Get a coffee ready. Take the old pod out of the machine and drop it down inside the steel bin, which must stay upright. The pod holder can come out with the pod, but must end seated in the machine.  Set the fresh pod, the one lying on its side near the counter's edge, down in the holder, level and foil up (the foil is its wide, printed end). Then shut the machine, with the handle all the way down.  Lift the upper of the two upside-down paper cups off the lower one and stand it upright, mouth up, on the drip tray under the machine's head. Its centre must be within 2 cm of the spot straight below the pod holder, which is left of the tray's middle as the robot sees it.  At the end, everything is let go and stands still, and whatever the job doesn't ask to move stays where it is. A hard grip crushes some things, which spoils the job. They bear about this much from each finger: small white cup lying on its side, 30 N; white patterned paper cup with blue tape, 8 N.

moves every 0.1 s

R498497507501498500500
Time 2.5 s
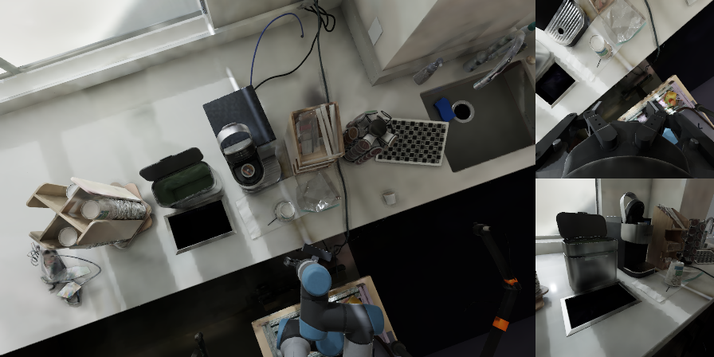C583 R529803209499600498593501465085

R493490526503493500500
R485481554506486500500
R472473587510478501500
R456467618514470501500
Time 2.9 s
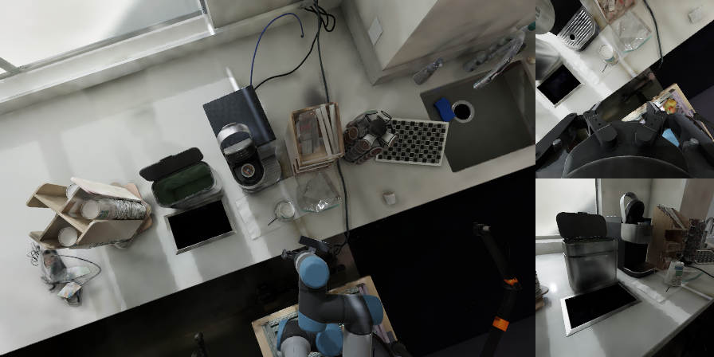C583 R526799220498600503596502474085

R461474600512475501500
R447476616514470500500
R432480627516467500500
R442486603513473500500
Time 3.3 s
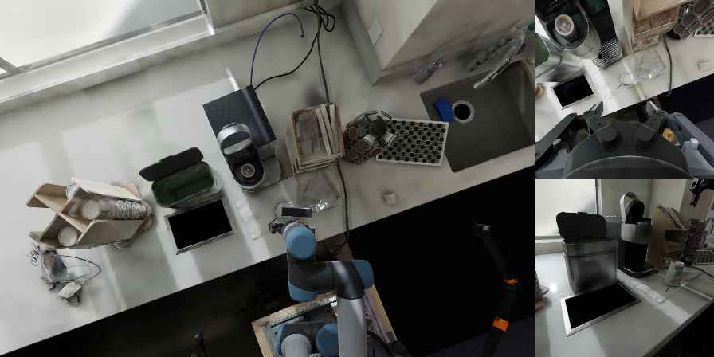C583 R514793248496599514600504498085

R428491613515469500500
R418498613515468500500
R433501588512475500500
R427505586512475500500
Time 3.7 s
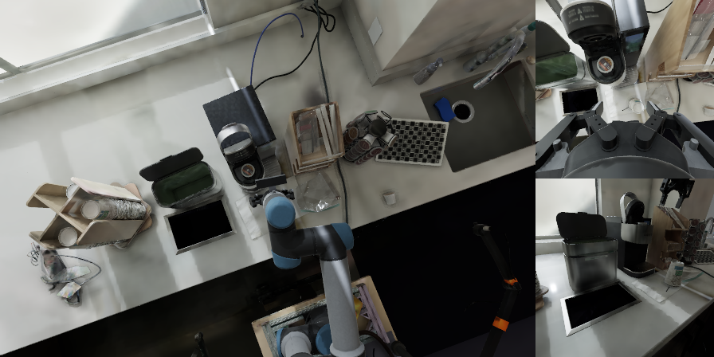C583 R499791271492597523598503521085

R431508574511478499500
R441508560509481499500
R457507542507487499500
R472506525504491500500
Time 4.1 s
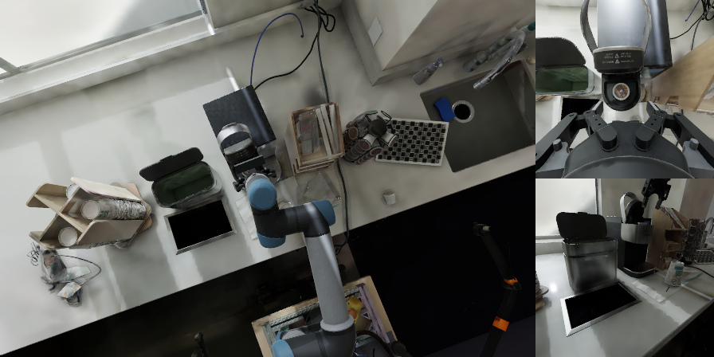C583 R484792289487594530593500538085

R484504513502495500500
R491503505
R495502502
R497502500
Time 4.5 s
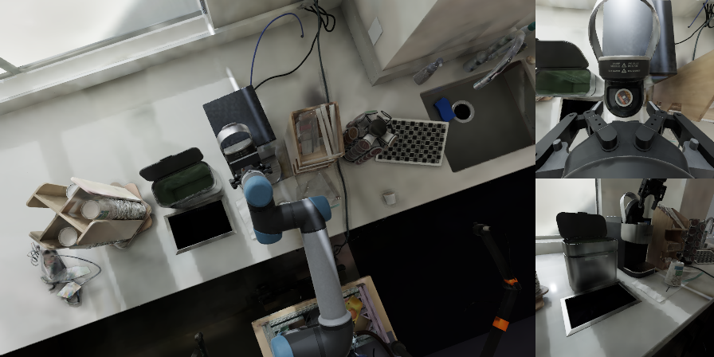C583 R481793291486594531591500541085

R498502500
R499501500
hold
hold
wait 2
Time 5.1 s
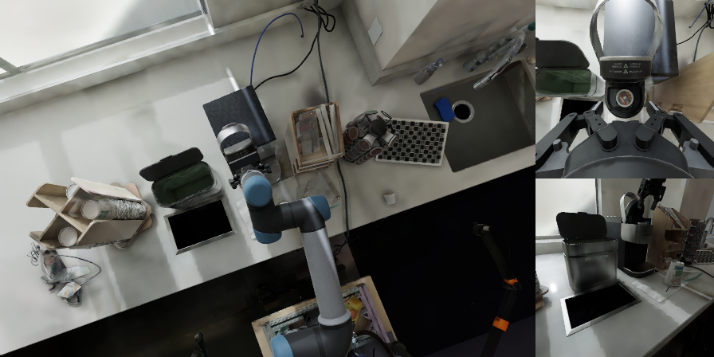C583 R481793291486594531591500541085

R500505501500501500477
R499510503500501500477
R498515505500500500477
R497519506
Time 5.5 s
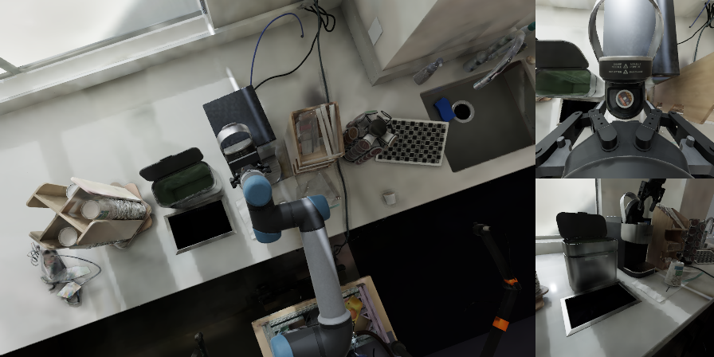C583 R480794292486594531591500541068

R497521507500500500488
R497522507
R497522507
R497523507
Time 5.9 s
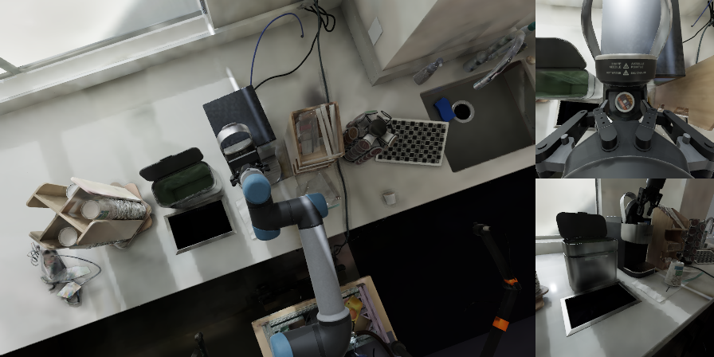C583 R480798293486594532591500541062

R497522506
R497521506
R498519505
R498516504
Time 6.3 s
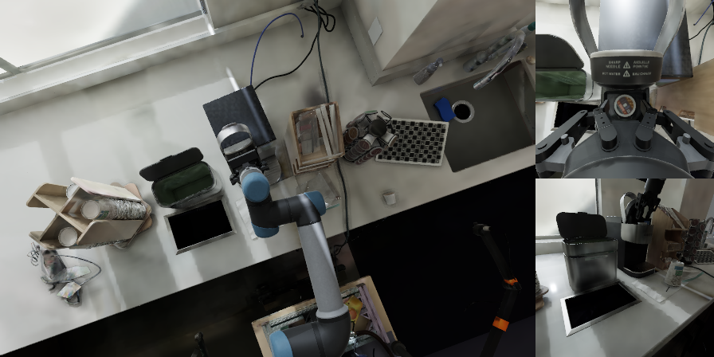C583 R479803295486594532591500541062

R499514503
R499513503
R499510502
R500508501
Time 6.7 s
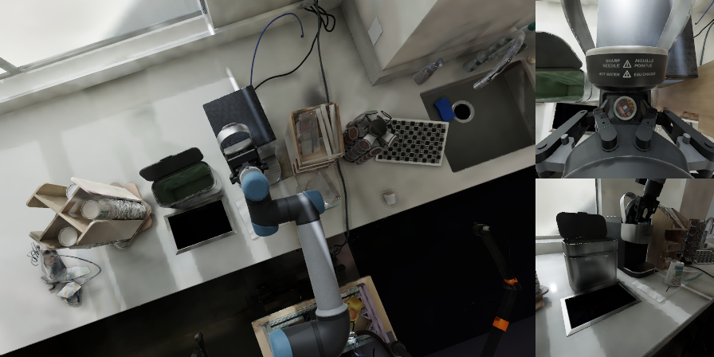C583 R478805296486594532591500541062

R500506501499500500480
R500504500499500500480
R500504500499500500480
R500503500
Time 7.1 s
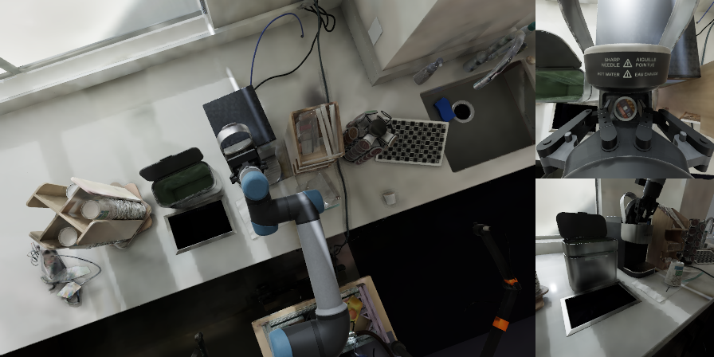C583 R478806296486594531591500541048

R501502500500500500491
hold
hold
hold
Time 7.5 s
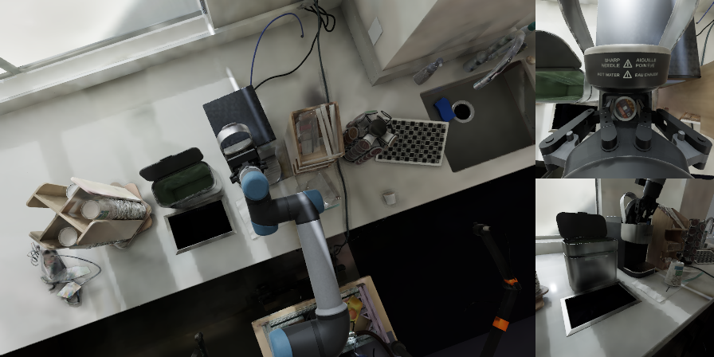C583 R478806296486594531591500541046

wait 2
R501502499
hold
R501496499
R501490498
R501484498
R501479498
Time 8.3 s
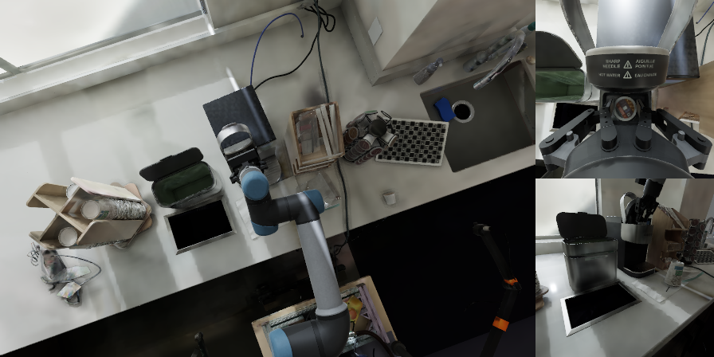C583 R478805296486594531591500541046

R501475499
R501474499
R501474497
R502475495
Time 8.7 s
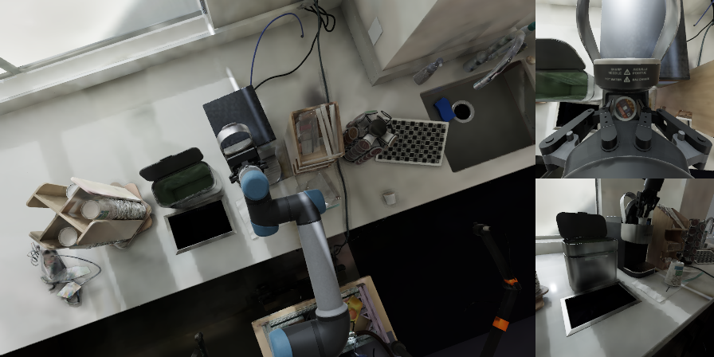C583 R478800295486594531591500541046

R502477491
R502478487
R502478484
R502478482
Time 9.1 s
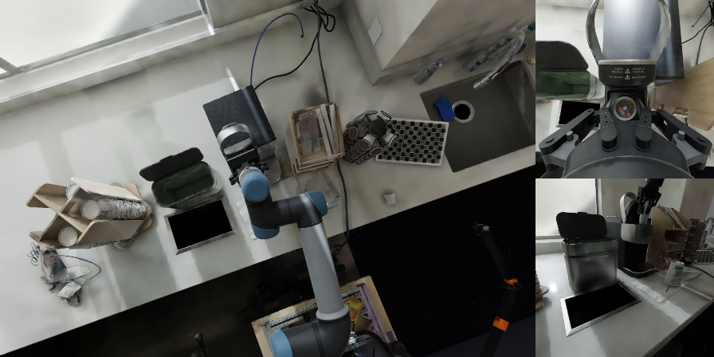C583 R479796293486594531591500541046

R502478480
R502479479
R502483484
R501488488
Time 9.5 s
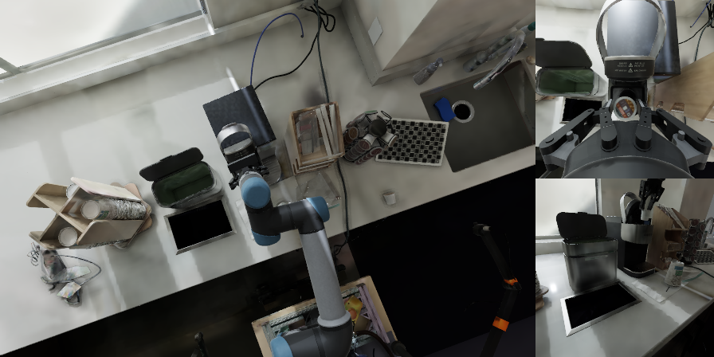C583 R479791289486594531591500541046

R501492492
R501494495
R501496496
R501497497
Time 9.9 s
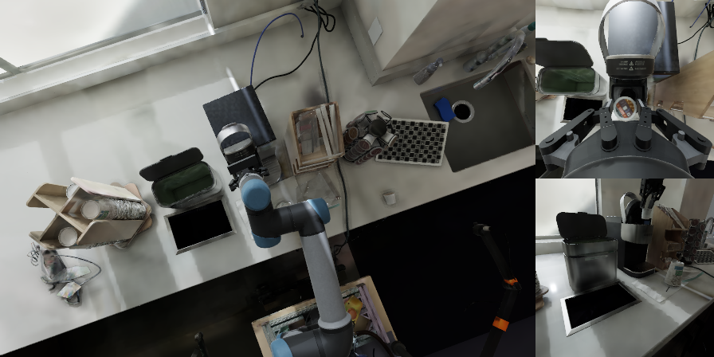C583 R479790288486594531591500541046

R500497498
R500498498
hold
hold
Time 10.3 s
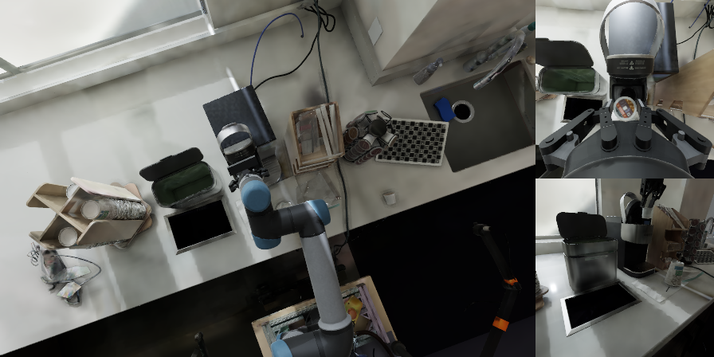C583 R479790287486594531591500541046

hold
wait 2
R484504504500499500490
R441514510501496500490
R384529512502491500490
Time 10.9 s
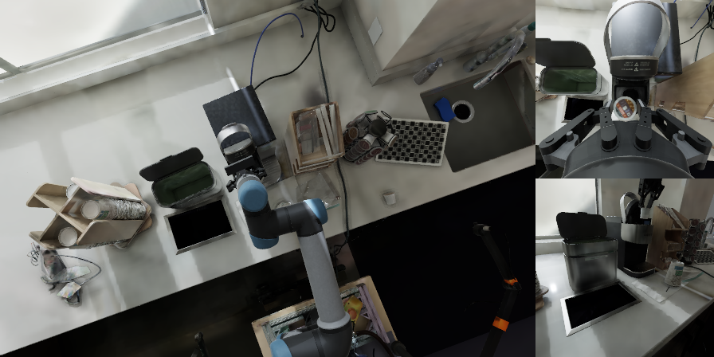C583 R475791288486594531591500542046

R391527511502492500490
R352539503502489501490
R385531499502492501490
R368539490502491501490
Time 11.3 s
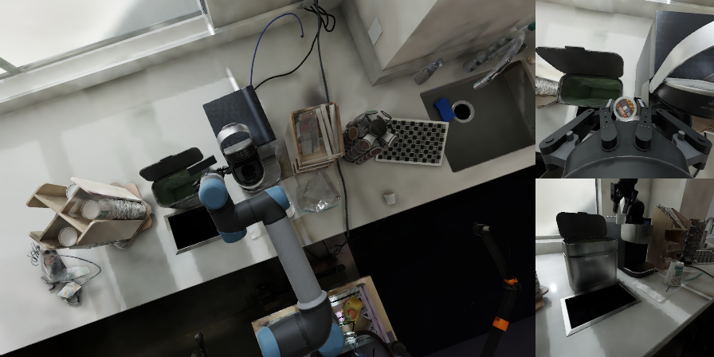C583 R444798289483593531587500549046

R402530490502493501490
R411529488501494501490
R439520491501496501490
R461513494501497501490
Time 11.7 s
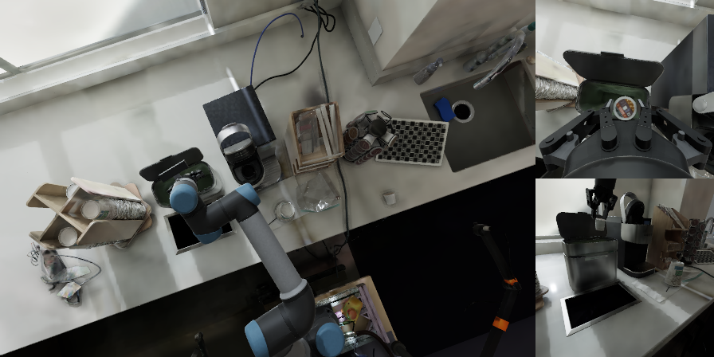C583 R424805286481593531585500553046

R478508497
R489504500
R494502501
R497502502
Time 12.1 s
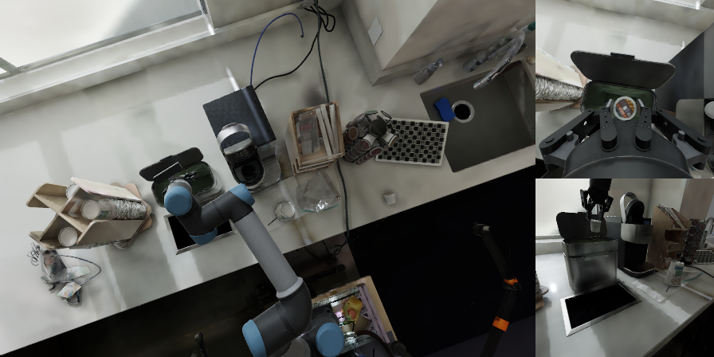C583 R419806285480593531584500555046

R498501502
R499501502
hold
hold
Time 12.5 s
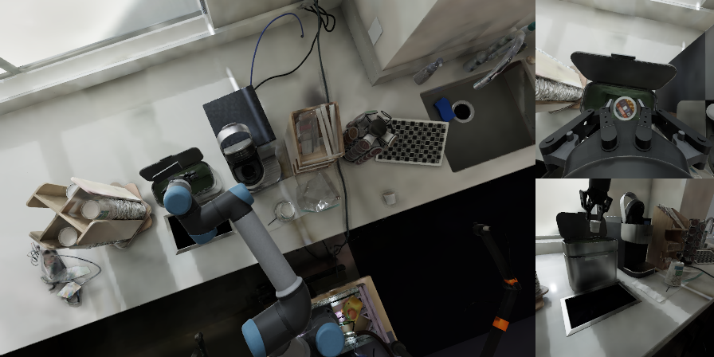C583 R419807285480593532584500555046

hold
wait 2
R501498500500500500516
R501496500500500500516
R501496500500500500516
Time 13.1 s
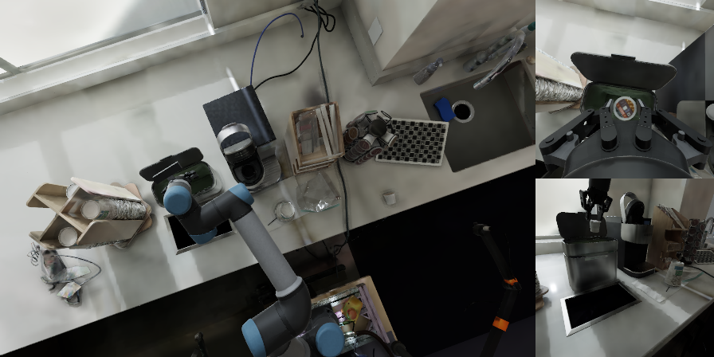C583 R418806286480593532584500555049

R501497499500500500516
R501498499499500500511
hold
hold
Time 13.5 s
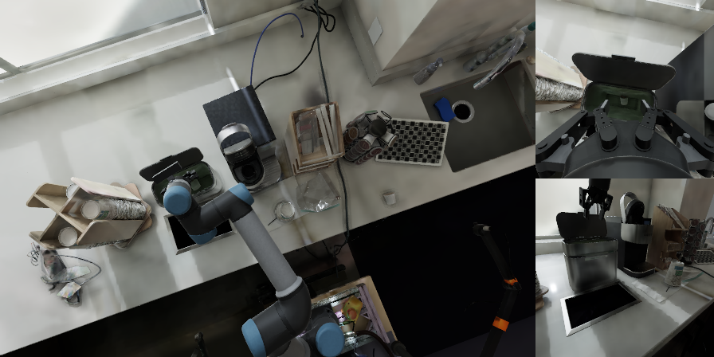C583 R418806285480593531584500555062

hold
hold
hold
hold
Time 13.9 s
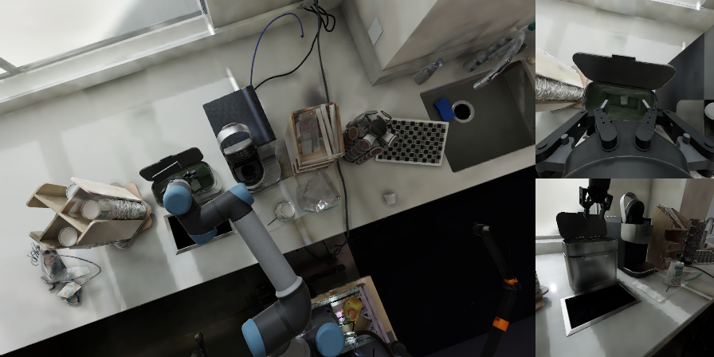C583 R419806285480593531584500555062

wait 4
R506498501
R523493501500501499500
R550485500500502497500
R583475496500503496500
R615468488499503494500
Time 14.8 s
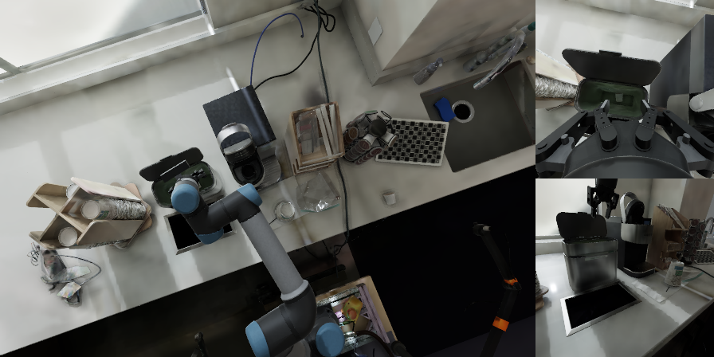C583 R426804286481593531584499554062

R598473487499503495500
R617473477499503494500
R632475463498504494500
R608481467498503495500
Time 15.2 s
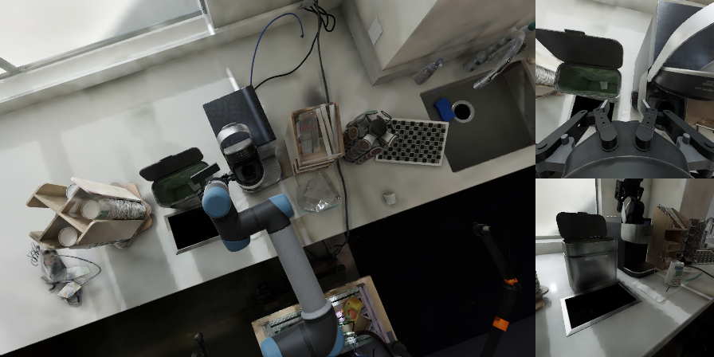C583 R457797282487594530586496551062

R623485452497504494500
R631492436497504494500
R604496445497503495500
R611503430497504495500
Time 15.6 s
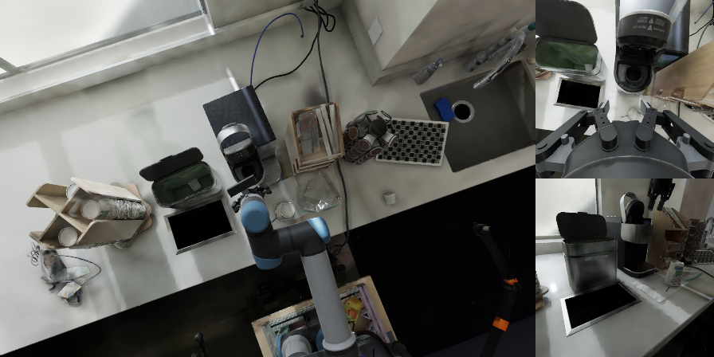C583 R486794271492596528587493549062

R609511420496504495500
R584511433497503496500
R583518425496503496500
R576524423496503497500
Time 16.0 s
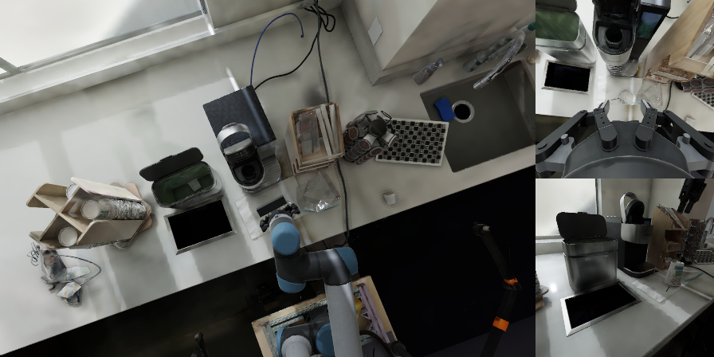C583 R509796254497597526588491546062

R570528422496503497500
R560529427497503497500
R544525442497503498500
R528518461
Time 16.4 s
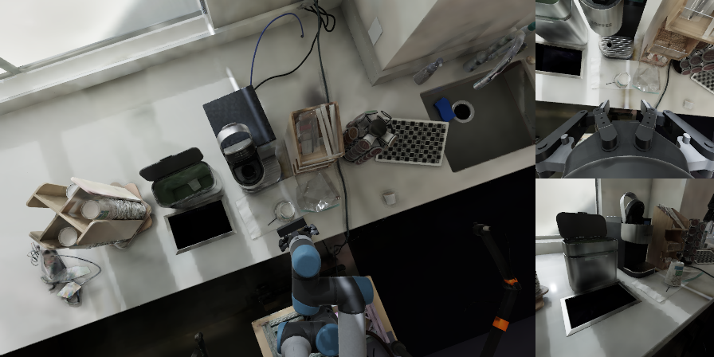C583 R523801239499597523589490545062

R515512476
R508507487
R504504492
R502502495
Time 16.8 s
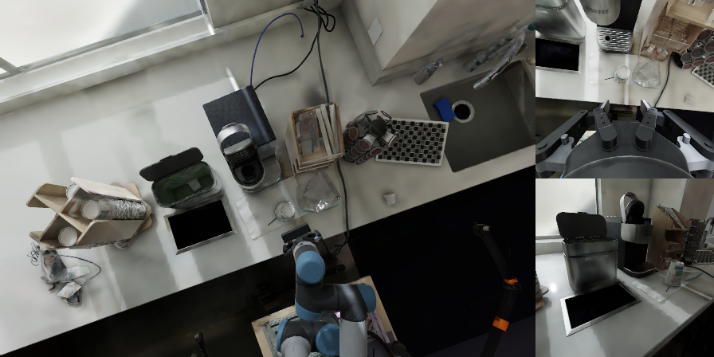C583 R527804234500597522590490543062

R501501497
R500501498
hold
hold
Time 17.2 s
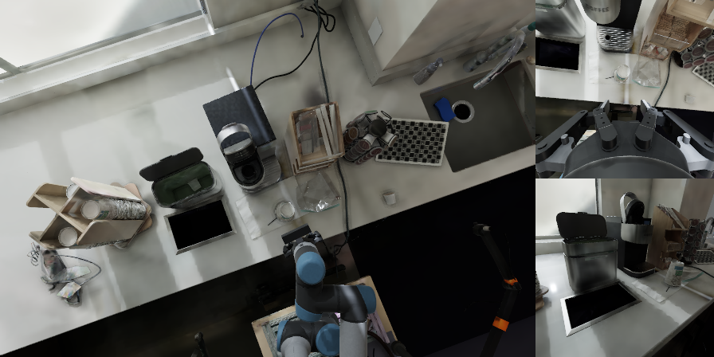C583 R527804233500598522590490543062

R505502506
R519507522498501498500
R541516546496503497500
R571529572492505496500
R604543594489507495500
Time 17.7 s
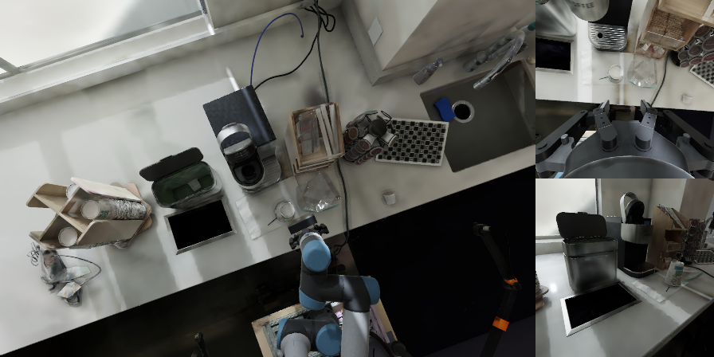C583 R535808242502598519590490542062

R591537579491506496500
R616551585489508497500
R590540561492506498500
R618557566490507499500
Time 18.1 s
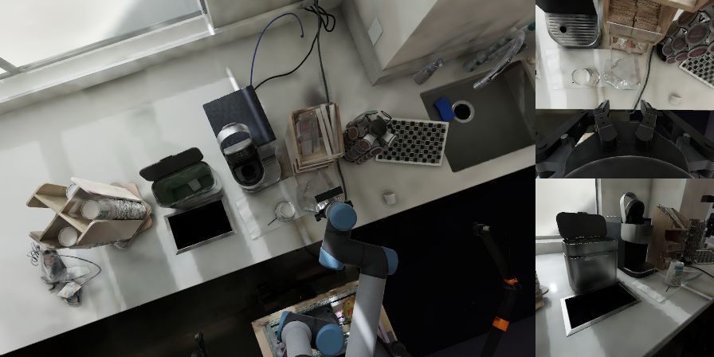C583 R559819261506599509592491538062

R593545548492505499500
R623563551490506500500
R596550537493505500500
R623567535491506501500
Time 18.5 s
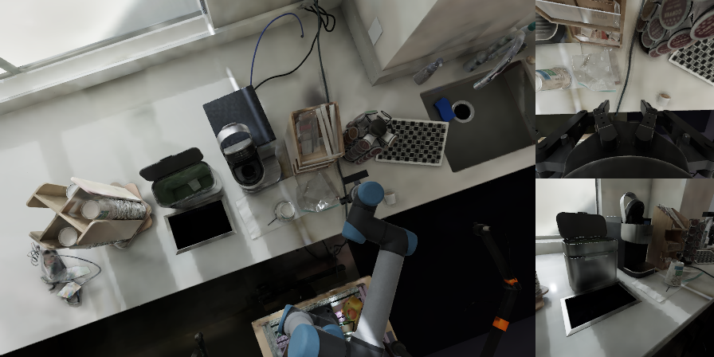C583 R581831272507600502594493534062

R595553525493505500500
R616567520491505501500
R588552513493504501500
R600562508493504502500
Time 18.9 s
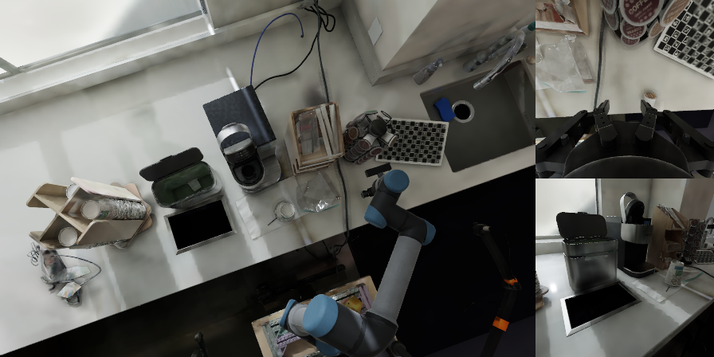C583 R609847278506600494595496530062

R598562503493504502500
R585555500494504502500
R563541499496503501500
R540526500498502501500
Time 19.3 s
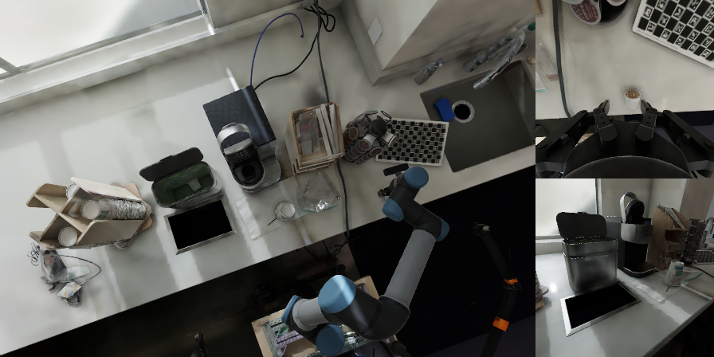C583 R627859278504599489596499528062

R522514501
R512507502
R507503502
R504501503
